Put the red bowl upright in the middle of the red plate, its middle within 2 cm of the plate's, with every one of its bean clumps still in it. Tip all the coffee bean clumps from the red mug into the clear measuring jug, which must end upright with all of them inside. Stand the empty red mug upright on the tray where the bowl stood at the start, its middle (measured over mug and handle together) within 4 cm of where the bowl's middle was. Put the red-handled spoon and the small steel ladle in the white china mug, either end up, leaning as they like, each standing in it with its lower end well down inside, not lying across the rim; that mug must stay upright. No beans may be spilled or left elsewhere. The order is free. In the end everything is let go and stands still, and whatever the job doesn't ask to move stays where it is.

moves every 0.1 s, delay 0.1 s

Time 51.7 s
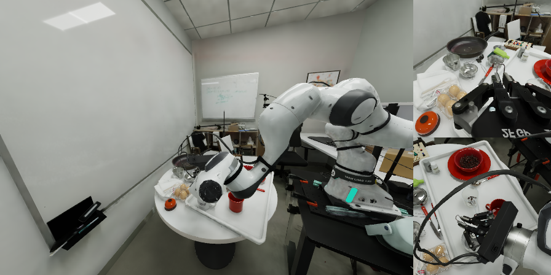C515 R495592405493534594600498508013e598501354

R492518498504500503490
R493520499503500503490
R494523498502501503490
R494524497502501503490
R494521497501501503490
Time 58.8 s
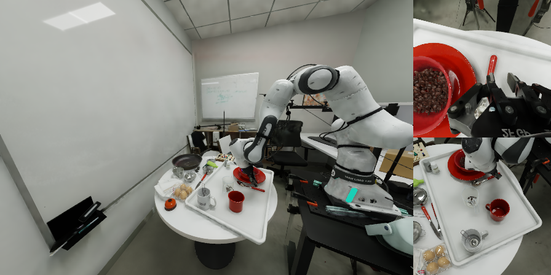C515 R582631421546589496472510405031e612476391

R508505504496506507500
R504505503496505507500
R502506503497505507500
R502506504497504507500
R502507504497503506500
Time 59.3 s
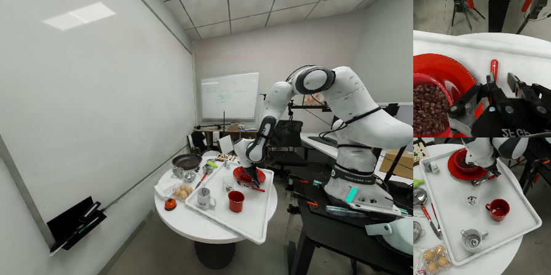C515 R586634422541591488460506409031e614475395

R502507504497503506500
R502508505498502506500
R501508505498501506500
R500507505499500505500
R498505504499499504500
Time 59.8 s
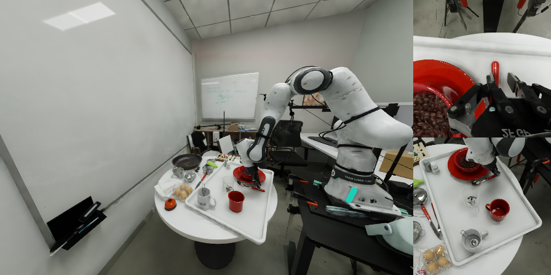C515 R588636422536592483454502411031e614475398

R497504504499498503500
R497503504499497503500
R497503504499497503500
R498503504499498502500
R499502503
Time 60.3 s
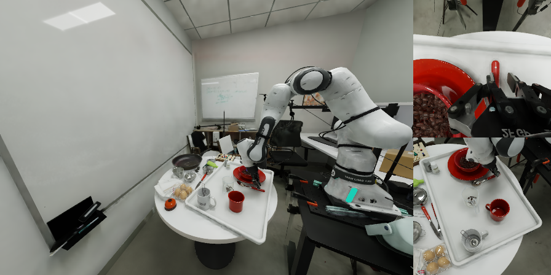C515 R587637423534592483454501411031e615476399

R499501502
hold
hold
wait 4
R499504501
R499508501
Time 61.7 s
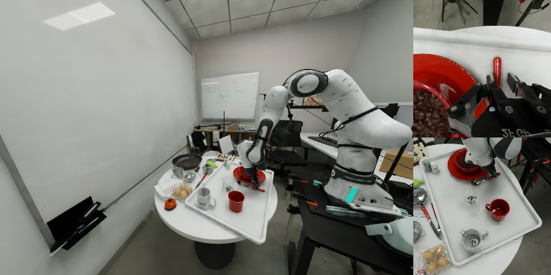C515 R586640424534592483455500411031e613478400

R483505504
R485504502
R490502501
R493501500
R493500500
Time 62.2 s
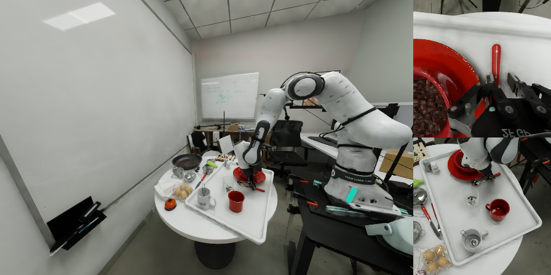C515 R580642425532593483455499410031e610481400

R493500500
R492500500
R493500500
R496500499
R499499499
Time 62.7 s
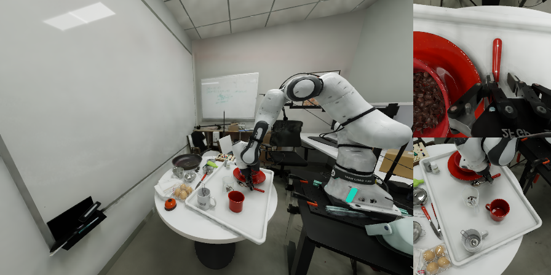C515 R577642426532593483456499410031e610482401

R501499498
R501499498
R502498498
R502498498
R501499498
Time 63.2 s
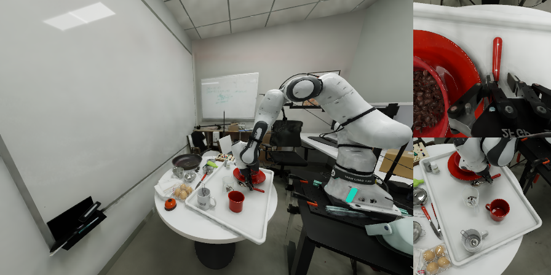C515 R576642426533593483456499410031e609483401

hold
hold
hold
hold
hold
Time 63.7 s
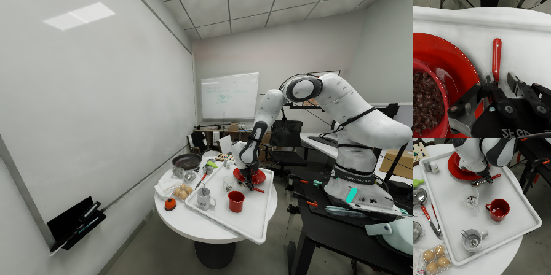C515 R577642425534592482454499411031e609483401

hold
hold
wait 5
R501499502501500500469
R501499502501500500469
R501499501501499500472
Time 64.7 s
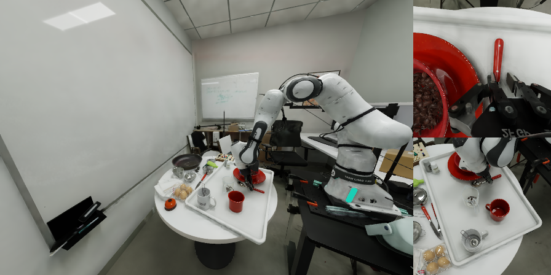C515 R577642425534592482454500411023e609483401

R501499501501499500483
R501499501501500501488
R501499501500500501488
R501500501500500501488
hold
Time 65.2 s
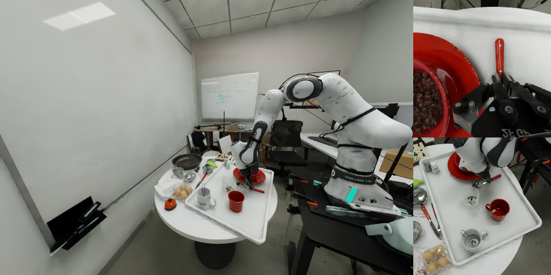C515 R577642425534592483455500411012e609483400

hold
hold
hold
R501487499
R501475499500500501490
R497453496504500508490
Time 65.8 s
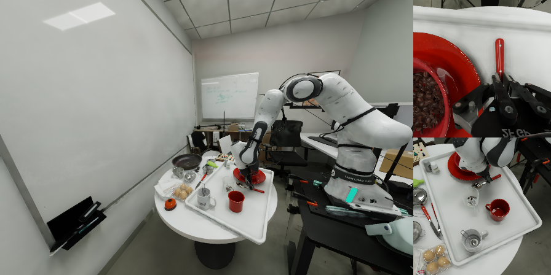C515 R576642426534593483455500411012e611480399

R493433493507499514490
R480423486509499518490
R470420479510499520490
R458428474510499521490
R451438473511500521490
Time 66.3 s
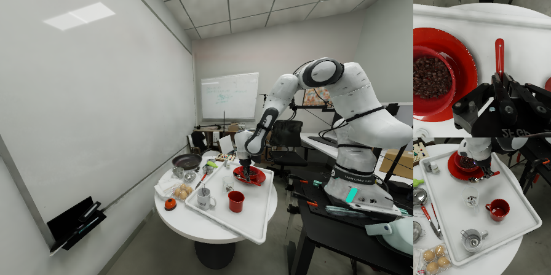C515 R567622424516598492456500410012e621468394

R453454476509500519490
R457466479508500516490
R460474484507500514490
R471482489505501510490
R470484490505501510490
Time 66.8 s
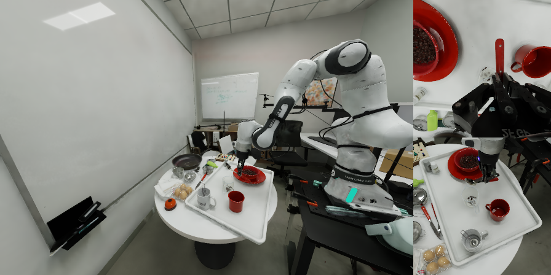C515 R548606415491600503457499410012e629460385

R466484491506501510490
R460482490507500512490
R467485490505500509490
R463486490505500510490
R459487491505501510490
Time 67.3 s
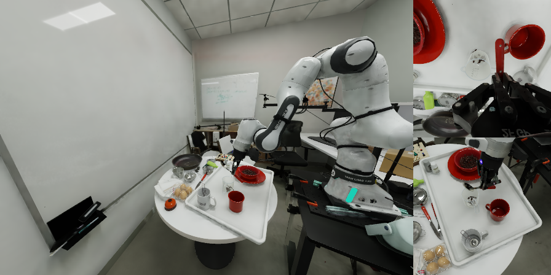C515 R536601410477597510457499409012e629460382

R452487492506501512490
R459492493505501509490
R457495493506500510490
R453496493507500510490
R448495492508500512490
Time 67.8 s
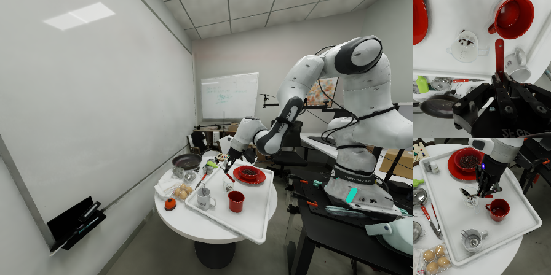C515 R525595406465593514458498409012e626461377

R455498494506500509490
R453499493506500510490
R450499494507500511490
R445497494508501512490
R454500494507501509490
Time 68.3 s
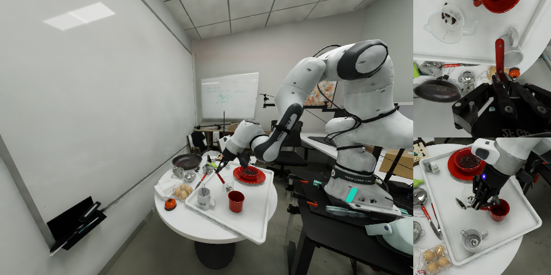C515 R511592402453586520458498409012e620466369

R451502493507501510490
R449502493507500511490
R452502495507501511490
R451506494507501511490
R451510493507501511490
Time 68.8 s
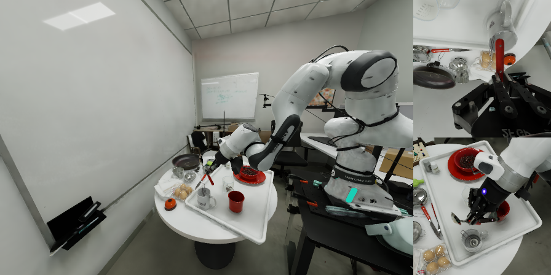C515 R497591398442578525459499409012e613475359

R460518495506500509490
R470526497505500508490
R481533500504500505490
R488537502503501503490
R491538502502501502490
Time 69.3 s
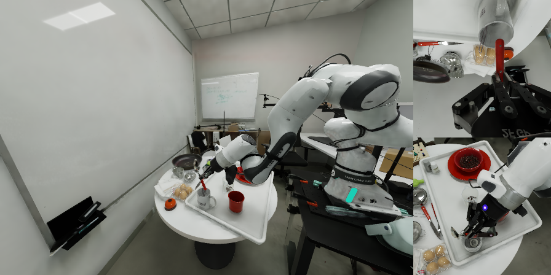C515 R489598395436571528459499409012e607487351

R492536500
R493533498
R493529498
R493525498
R492521499
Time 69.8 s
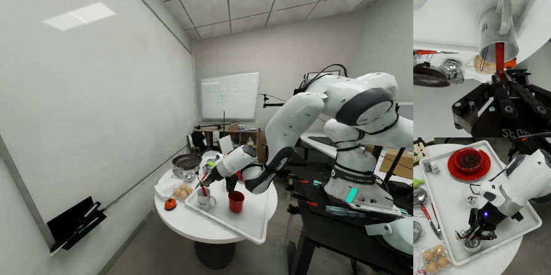C515 R490610395436571530459501409012e602496348

R492518499
R492516499
R492515500
R493515500
R493515500
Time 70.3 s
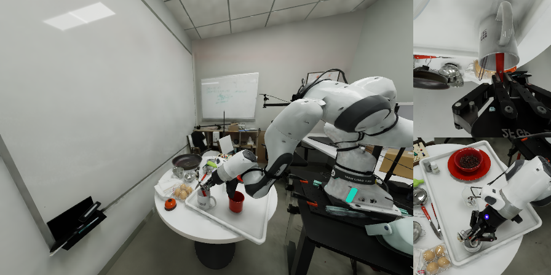C515 R490614395436570530459501409012e601499347

R493512500
R492510500
R492507501
R492506501
R492505501
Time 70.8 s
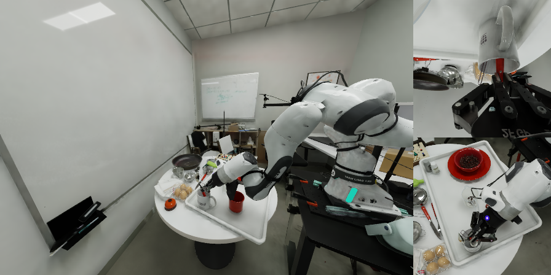C515 R490616394435570530459501409012e600502347

R492505501
R493505501
R495505501
R497503501
hold
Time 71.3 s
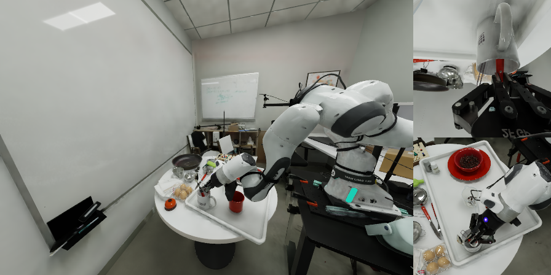C515 R488617395435570530458499409012e599503348

hold
R501498499
R501498499
R502499500
R502499500
R502499500
R502499500
R502499500
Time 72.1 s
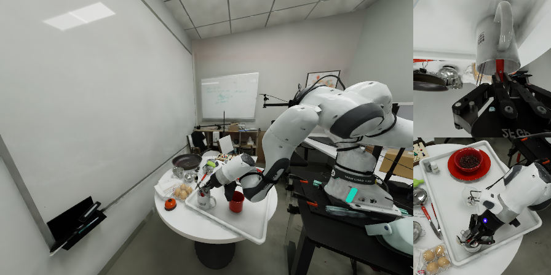C515 R488618395435570530458500409012e599504348

R502499500
R502499500500500500522
R502499499500500500522
R502499499500500500522
R502500500500500500512
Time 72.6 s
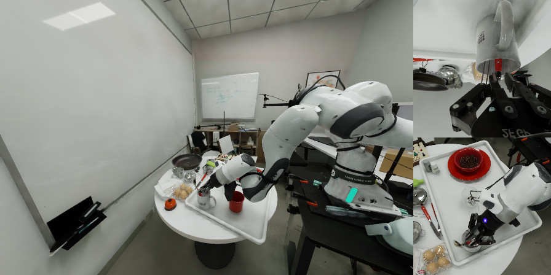C515 R488617395434569530458500409032e599504348

R502500500
R502500500
R502500499
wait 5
R505489498
R510480496
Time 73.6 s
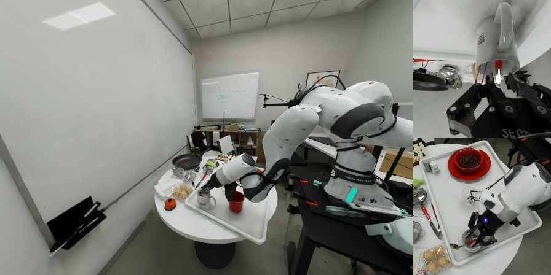C515 R488617394434569530459500409034e600502347

R519461492
R527446489
R530433488
R532428488
R526448493499501497500
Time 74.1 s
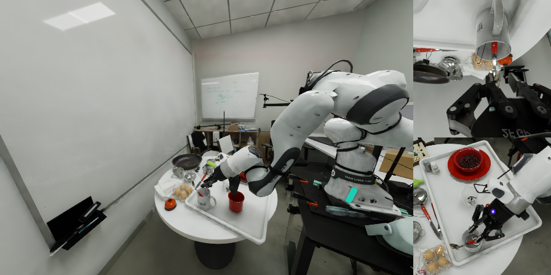C515 R493602391432567530459500409034e606492345

R520471497499502496500
R513490501499502496500
R507499505500501497500
R503502506
R500501505
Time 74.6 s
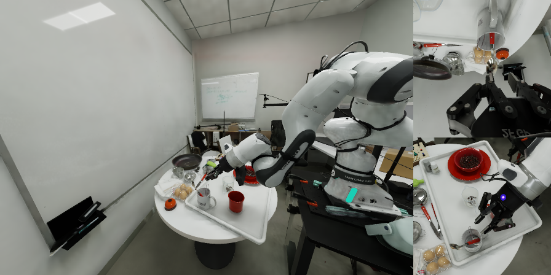C515 R499592389434569529459499409034e614481344

R498499504
R497498502
R496498500
R496498498
R496498498
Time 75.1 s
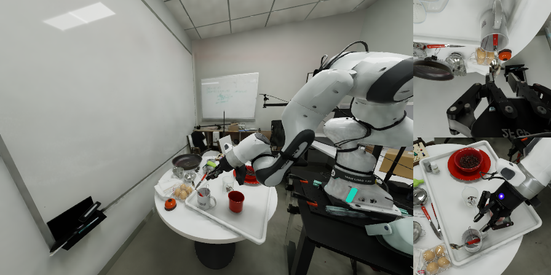C515 R499592390435570530458500409034e614481344

R497499498
hold
hold
hold
hold
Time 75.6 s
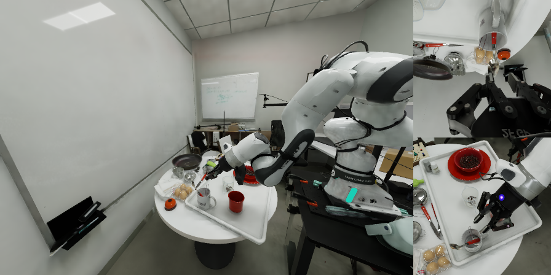C515 R498592390435570530459500409034e614481344

hold
hold
hold
hold
hold
